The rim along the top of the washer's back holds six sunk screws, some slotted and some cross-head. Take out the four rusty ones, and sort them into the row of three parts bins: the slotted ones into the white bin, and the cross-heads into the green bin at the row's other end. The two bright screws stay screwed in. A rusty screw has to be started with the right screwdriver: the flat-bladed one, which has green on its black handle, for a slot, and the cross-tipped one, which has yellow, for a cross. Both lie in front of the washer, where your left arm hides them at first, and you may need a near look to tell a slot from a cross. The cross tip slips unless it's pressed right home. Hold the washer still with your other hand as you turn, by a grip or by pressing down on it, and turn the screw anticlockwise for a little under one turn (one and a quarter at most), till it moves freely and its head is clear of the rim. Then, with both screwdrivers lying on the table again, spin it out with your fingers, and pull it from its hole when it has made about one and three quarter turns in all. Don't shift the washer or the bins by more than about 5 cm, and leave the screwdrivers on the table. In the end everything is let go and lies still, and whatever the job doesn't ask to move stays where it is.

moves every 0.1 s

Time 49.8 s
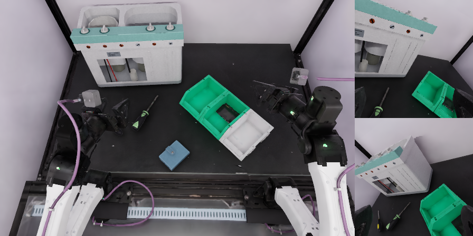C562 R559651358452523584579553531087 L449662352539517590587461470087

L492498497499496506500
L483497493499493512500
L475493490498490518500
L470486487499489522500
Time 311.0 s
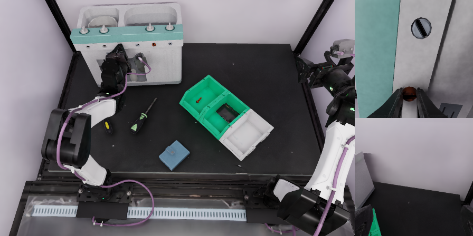C562 R596641376477519595597502523086 L442672418494500600513599501013

L500500500500500500488
L500500500500500500488
L500500500501500476490
L500500499502501453490
L500500499503501432490
L500500499504501420490
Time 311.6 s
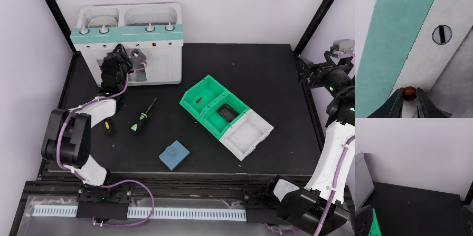C562 R596641376477519595597502523086 L442672418495500600547588502013

L500500499504501414490
L500500499505501411490
L500500499505501409490
L499499498505501409490
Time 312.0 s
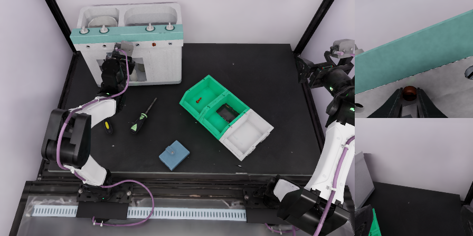C562 R596641376477519595597502523086 L442672418495501600596529505013

L499499498505501409490
L499499498505501408490
L499499498505501408490
L499499498505501408490
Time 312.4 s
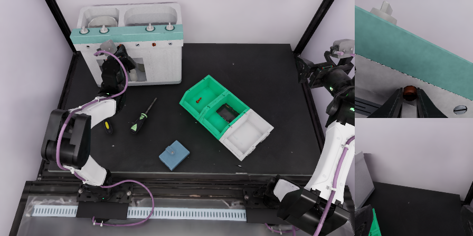C562 R596641376477519595597502523086 L443673418495501600586449505013

L498499498505501408490
L498499498505501409490
L498500498504500433514
L498500498503500457509
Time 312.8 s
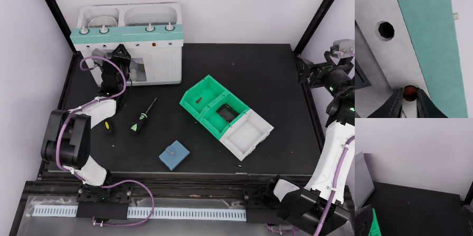C562 R596641376477519595597502523086 L443673418495501600529404502018

L497500498502499477508
L498498499502499488500
L498498498502499493500
L498498498502499496500
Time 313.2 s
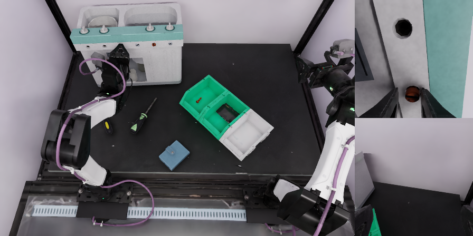C562 R596641376477519595597502523086 L443673418495501600514401502022

L498498498
L498499499500499523500
L498501499498499548500
L499502499496498570500
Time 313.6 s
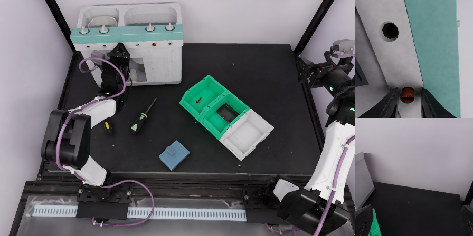C562 R596641376477519595597502523086 L442672418495499600532405501022

L499503499495498581500
L500503499495498587500
L500503499495498590500
L500503499495498592500
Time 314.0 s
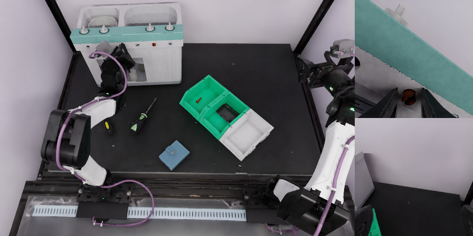C562 R596641376477519595597502523086 L442671418495499600587451504022

L500503499495498593500
L500504499494498594500
L500504499494497596500
L500504499494497597500
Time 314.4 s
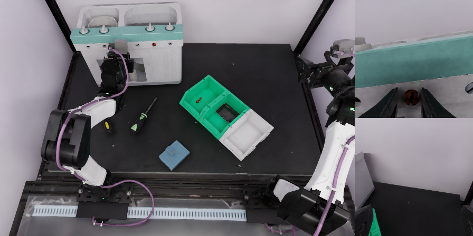C562 R596641376477519595597502523086 L442671418495499600596527505022

L500504499494497598500
L500505499494498599500
L500505499494498600500
L500505499495498577479
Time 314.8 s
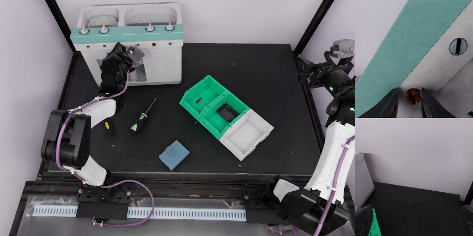C562 R596641376477519595597502523086 L443671418495500600549587503017

L499505499496498554479
L497501499499498533488
L497501499499498519489
L497501499499498512489
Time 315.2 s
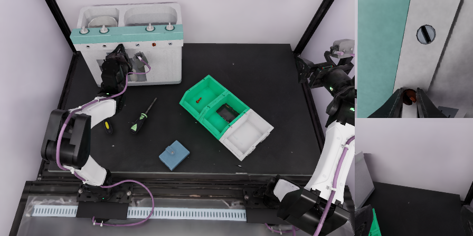C562 R596641376477519595597502523086 L443672418496500600519598500013

L497501498501499484490
L497501498502499459490
L497501498503500436490
L497501497503500422490
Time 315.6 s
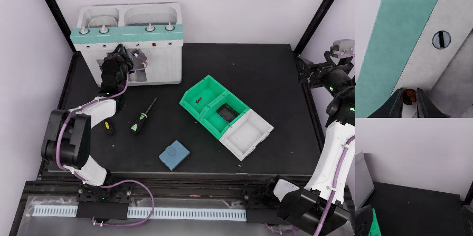C562 R596641376477519595597502523086 L443672418496500600548587502013

L497502497504500416490
L497502497504500412490
L498502497504501411490
L498503497503501410490
